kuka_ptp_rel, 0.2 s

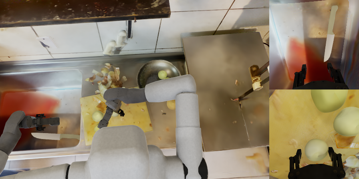R joints 95 5 -118 -94 16 24 53, 328 59 315, 5 7 -100, 51 86 9, 70. L joints -75 98 107 -106 2 10 -48, 299 478 283, 20 0 -98, -98 0 -20, 55. Camera 12 -29 1476, 36 -2 -93, -6 -100 0

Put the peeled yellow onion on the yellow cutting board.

R: PTP_REL {A1 3.88, A2 1.98, A3 2.47, A4 -2.85, A5 1.66, A6 0.07, A7 3.07}
R: GRIP(72.4)
L: GRIP(55.2)
